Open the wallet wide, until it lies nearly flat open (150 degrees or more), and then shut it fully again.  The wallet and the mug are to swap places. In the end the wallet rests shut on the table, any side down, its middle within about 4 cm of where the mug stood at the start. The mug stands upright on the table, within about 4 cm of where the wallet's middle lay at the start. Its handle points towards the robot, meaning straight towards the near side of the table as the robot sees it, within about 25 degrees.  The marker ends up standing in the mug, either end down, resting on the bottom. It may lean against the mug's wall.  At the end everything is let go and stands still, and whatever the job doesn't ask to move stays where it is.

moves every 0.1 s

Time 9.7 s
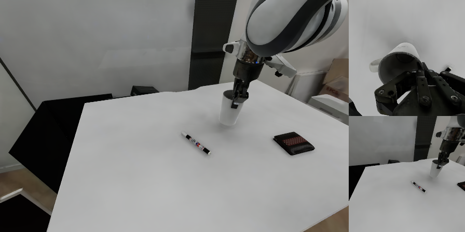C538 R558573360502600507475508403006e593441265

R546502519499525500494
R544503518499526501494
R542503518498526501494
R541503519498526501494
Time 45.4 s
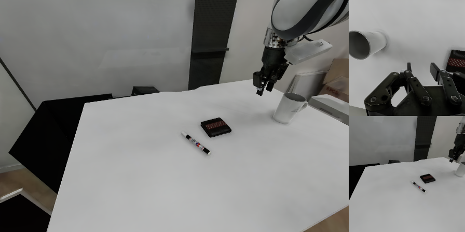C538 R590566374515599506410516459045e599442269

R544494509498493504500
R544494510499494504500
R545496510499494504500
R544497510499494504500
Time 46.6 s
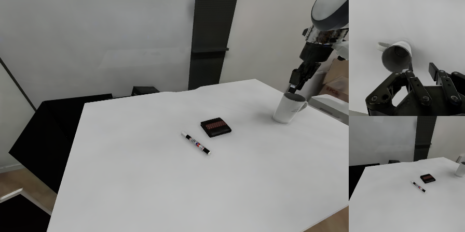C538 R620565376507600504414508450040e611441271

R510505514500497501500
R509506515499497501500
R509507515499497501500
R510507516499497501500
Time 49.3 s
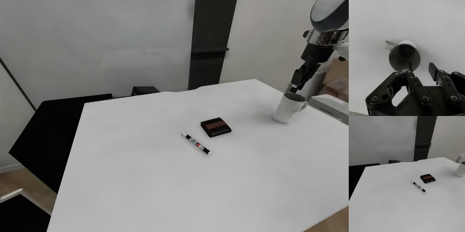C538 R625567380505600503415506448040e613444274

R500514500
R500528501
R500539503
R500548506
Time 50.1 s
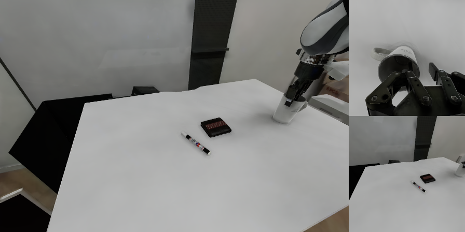C538 R624581377505600501415505448040e613449279

R500511513502500500460
R500506513502500500460
R500504513502500500461
R500503513502500500478
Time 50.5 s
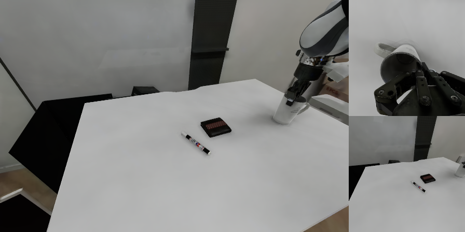C538 R625582378505600502415505448007e613449279

R500503511502500500493
R500502511501499500494
R500495511501499500495
R500487511501499500495
R500478511
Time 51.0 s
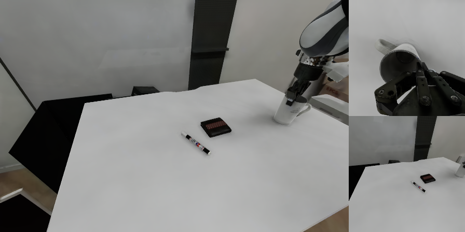C538 R624581378505600502415505448006e613449279

R500469511
R500472510
R501478510
R501487509
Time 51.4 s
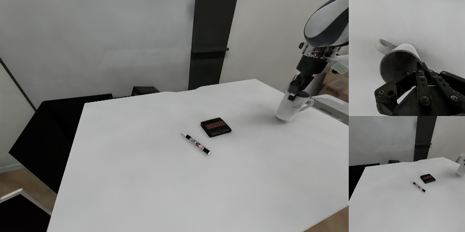C538 R624576378505600502415505448006e613447277

R502493509
R502496508
R502496508
R502496508
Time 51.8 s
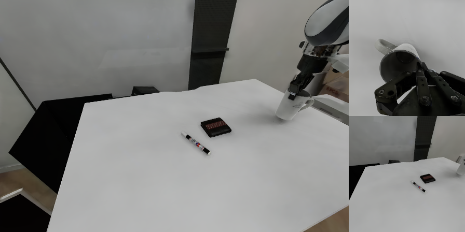C538 R624575378505600502415505448006e613447277

R502496508
R502498506
R502500504
R502502502
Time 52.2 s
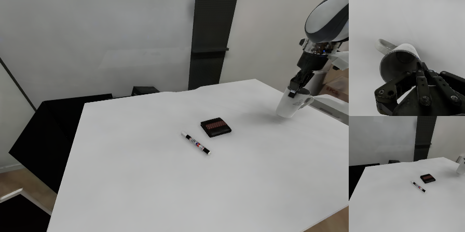C538 R624573380505600503415505447006e613447277

R501503501
R501503501
R501503501
R501503502
R501502502
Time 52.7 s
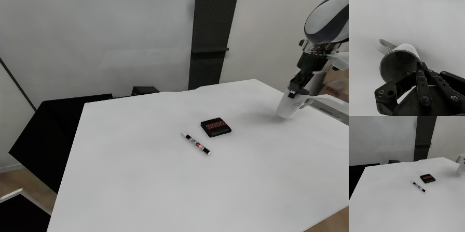C538 R624574380505600503415506447006e613447277

hold
hold
hold
hold
R496499491501509499495
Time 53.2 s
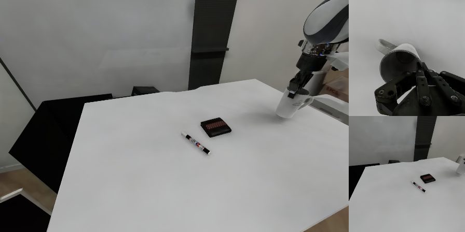C538 R625574381505600503416506447006e613447278

R492499483501517499495
R488499475500524499495
R485499468500526499495
R484496463501527499495
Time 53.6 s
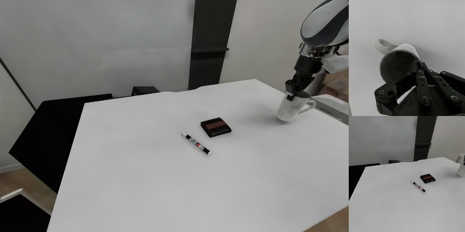C538 R622576377506600501406506466006e611447277

R484493461501528500495
R485491460502528500495
R485490459502528500495
R485491459502529501495
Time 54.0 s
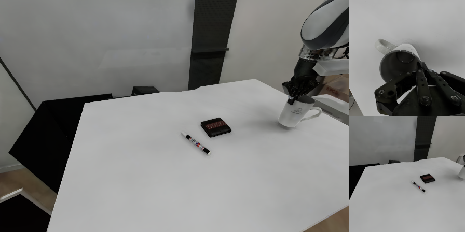C538 R619576371508600499401507489006e608444274

R485492459502529501495
R484493459502529501495
R484493459502529501495
R483495460503529502495
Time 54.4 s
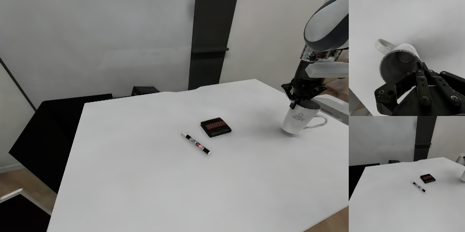C538 R615576363508600497402509516006e606441269

R483497461503528502495
R487497468503521502495
R489501472502518502495
R491503476502516503495
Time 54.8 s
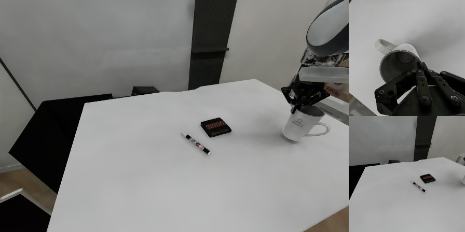C538 R612577356509600496408510538006e604439266

R492505478502516503495
R493504481502513503495
R493504484502510503495
R494505486502507502495
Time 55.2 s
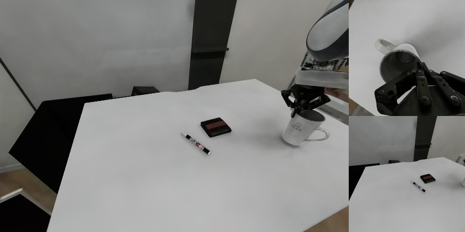C538 R611579353508600495412509547006e604439266

R494506488502505502495
R495507489502504502495
R495507490502504502495
R495506491502504502495
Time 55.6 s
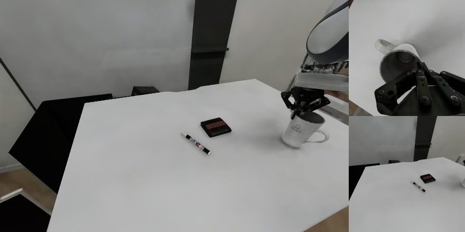C538 R611581352508600496412509547006e604439266

R495506491501504502495
R495505492501504502495
R495504492501504502535
R495503493501504502535
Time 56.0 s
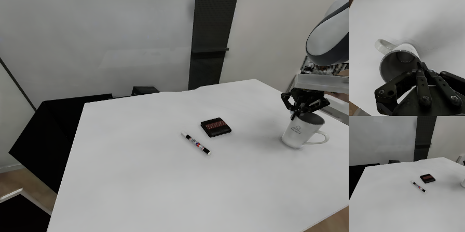C538 R611581352508600495413509548012e604439266

R495502493502504502534
R495502493502504502521
R496502492501503502508
R498502491
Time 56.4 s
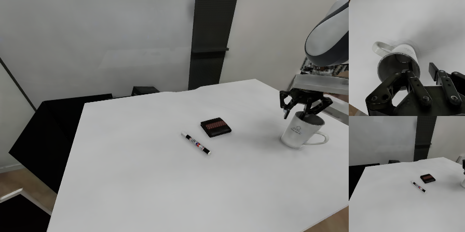C538 R610582352506600496414507550040e603439266

R499500493
R500498496
R500497498
R499496499
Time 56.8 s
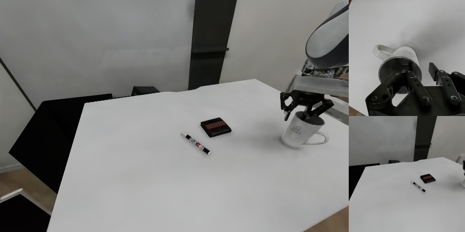C538 R610583350506600496414507551040e603439266

R499497499
R499498499
hold
hold
